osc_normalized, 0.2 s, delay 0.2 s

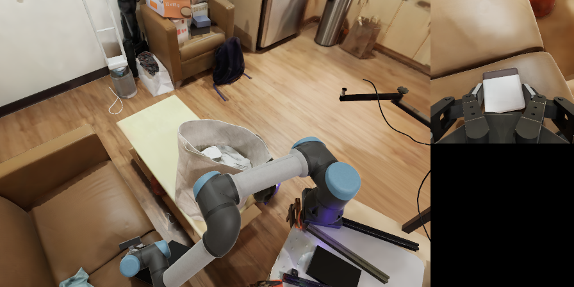R 785 221 -289, 24 -42 -87, -84 -54 3, 53. Camera 347 519 1032, 11 -61 -79, -98 -18 0

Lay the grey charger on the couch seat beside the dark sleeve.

[0.004, 0.002, 0.008, 0.000, 0.000, 0.000, 0.68]
